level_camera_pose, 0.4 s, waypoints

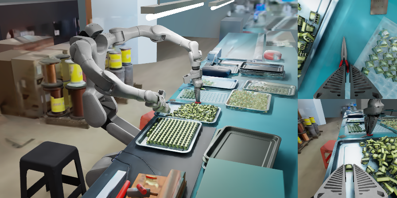R 118 784 1908, 30 54 79, 94 0 -35, 23. L 359 786 2121, 12 99 2, -16 0 99, 11. Camera 800, 0 34 94, 100 0 0
R529696727530554579594500465023 L590696780512599502484500599011

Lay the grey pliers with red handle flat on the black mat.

R529696727529554579594500465015 L591697781512599502484500599000
